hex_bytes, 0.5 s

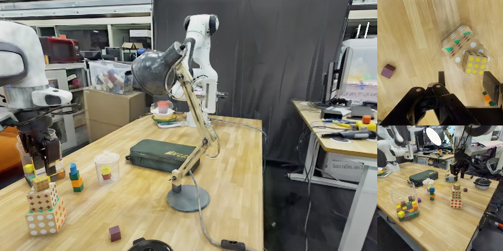R -371 290 515, 0 100 0, -86 0 52, 53. Camera 479, 0 31 95, 100 -2 0

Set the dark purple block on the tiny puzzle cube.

75F5808CF7F57FD52466E
